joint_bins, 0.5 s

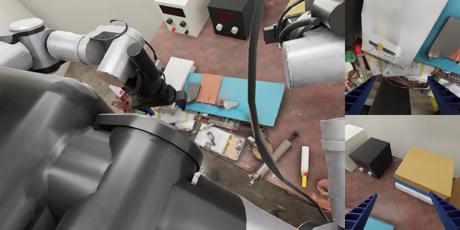R joints 0 -49 -13 -126 -51 60 -86, 448 -322 224, 79 21 -57, 27 -96 2, 103. L joints -65 30 -74 -109 61 88 -21, 236 13 53, 1 -1 -100, 30 -95 1, 102. Camera 16 -334 705, 28 43 -86, 32 -88 -34

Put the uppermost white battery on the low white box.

128 128 128 128 128 128 128 255 130 127 126 130 125 126 129 255
